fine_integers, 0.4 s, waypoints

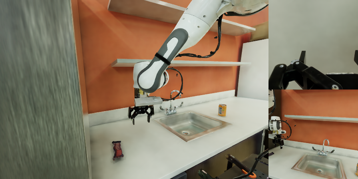R 491 224 123, 9 -1 -100, 12 99 0, 84. Camera -51 478 407, 92 -37 -14, -38 -92 -4
49125,22439,12260,1828,30478,-41,8380

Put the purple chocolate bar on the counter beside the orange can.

48414,37482,10196,2102,31376,-50,8361
